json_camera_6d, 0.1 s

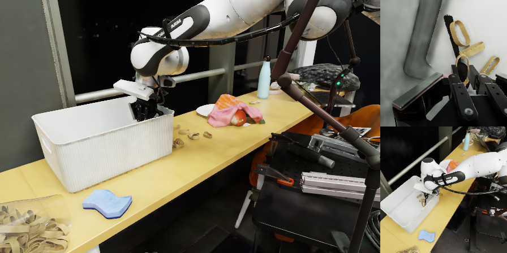R -166 12 894, -16 92 36, -86 -31 41, 22. Camera 430, 0 -93 -38
{"arm": {"position": [-0.166, 0.012, 0.894], "rotation": [-0.483, 0.244, -0.841, -0.861, -0.308, 0.405], "gripper": 0.022}}

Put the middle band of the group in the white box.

{"arm": {"position": [-0.176, 0.038, 0.904], "rotation": [-0.474, 0.237, -0.848, -0.865, -0.302, 0.400], "gripper": 0.000}}
